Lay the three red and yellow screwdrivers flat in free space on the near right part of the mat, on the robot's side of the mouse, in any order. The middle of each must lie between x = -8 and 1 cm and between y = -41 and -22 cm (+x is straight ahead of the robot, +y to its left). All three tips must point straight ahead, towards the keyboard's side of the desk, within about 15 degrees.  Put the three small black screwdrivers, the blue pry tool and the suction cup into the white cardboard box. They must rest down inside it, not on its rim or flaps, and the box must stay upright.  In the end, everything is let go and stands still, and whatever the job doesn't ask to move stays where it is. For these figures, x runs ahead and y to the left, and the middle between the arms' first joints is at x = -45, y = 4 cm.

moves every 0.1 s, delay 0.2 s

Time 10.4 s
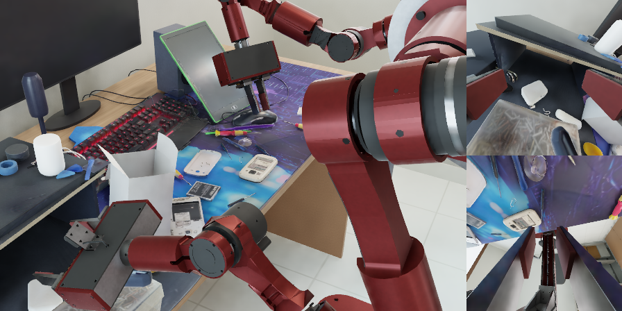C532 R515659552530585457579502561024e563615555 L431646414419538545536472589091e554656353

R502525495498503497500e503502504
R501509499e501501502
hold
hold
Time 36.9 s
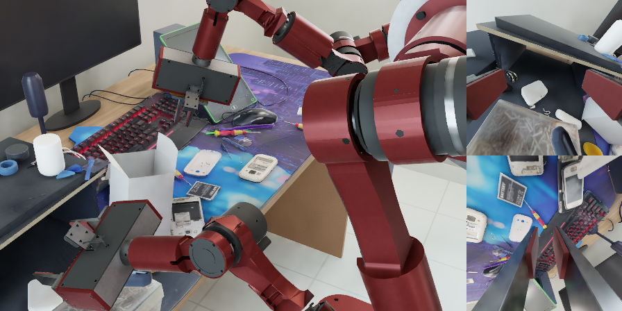C532 R473645515471593524404474487017e559615517 L431646414419538545536472589091e554656353

R551555549522491488500e546544514
R533531528513494492500e529525508
R514513510504498497500e512510503
R502503502
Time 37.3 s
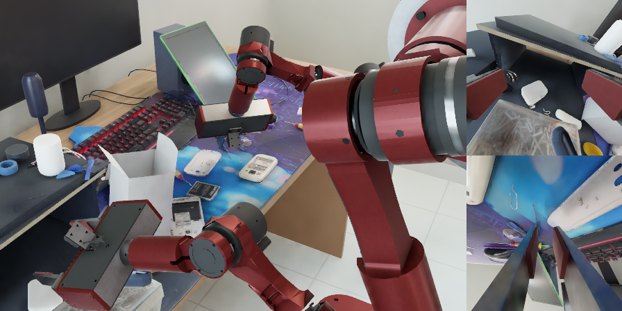C532 R494672540481583553405498469017e577636525 L431646414419538545536472589091e554656353

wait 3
R500501500
R500502500
R500503500
R500503499
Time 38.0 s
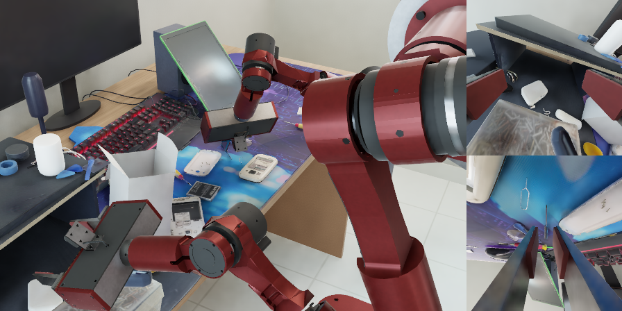C532 R495674542481582554405500467017e579638525 L431646414419538545536472589091e554656353

R500502499
R500503500
R500504500
R500503500
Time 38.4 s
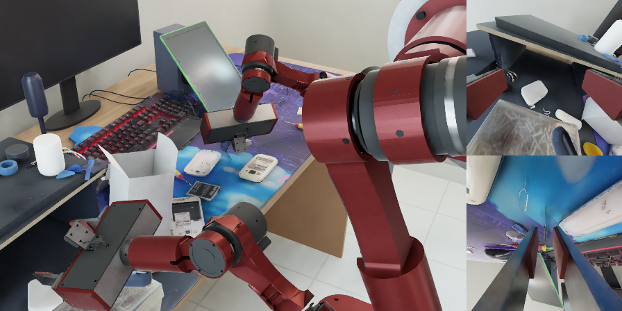C532 R495674542481582555406500467017e580638525 L431646414419538545536472589091e554656353

R500503500
R500503500
R500503500
R500503499
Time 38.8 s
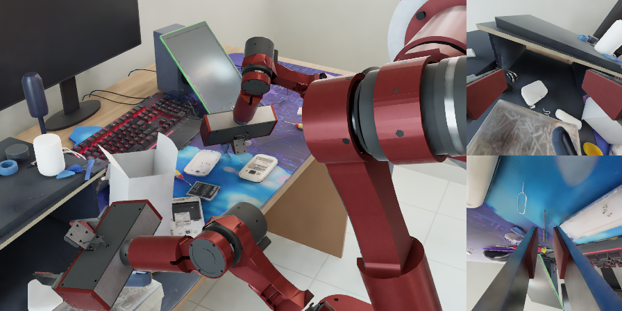C532 R495676542481582555406500467017e580639525 L431646414419538545536472589091e554656353

R500503499
R500502500
R501502500
R501503500
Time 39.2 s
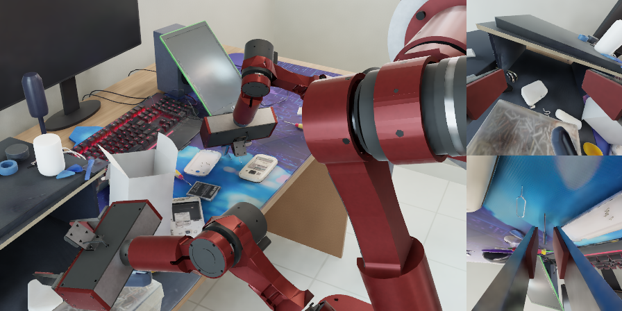C532 R495677542481582555406500467017e580639525 L431646414419538545536472589091e554656353

R500504500
R500502500
R500502500
R500503500
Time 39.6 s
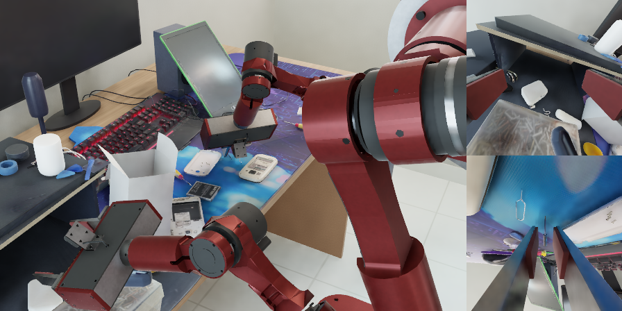C532 R495678542481582554406500467017e580639525 L431646414419538545536472589091e554656353

R500503500
R500503500
R500503500
R500503500
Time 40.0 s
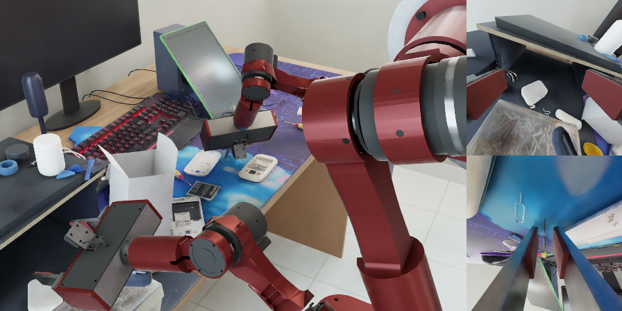C532 R495679542481582554406500467017e581639525 L431646414419538545536472589091e554656353

R500503500
R500504500
R500500500
R500500500
R501501500
R501500499
R501499499
hold
R500500500500500500482
R500501500500500500482
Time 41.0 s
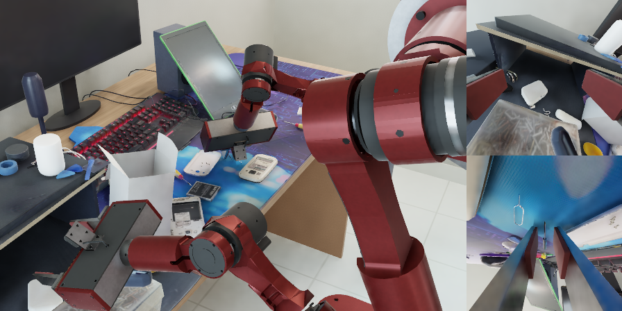C532 R495679542481582555406500467018e581639525 L431646414419538545536472589091e554656353

hold
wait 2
R500482500
R500465500
R499477500496519513500
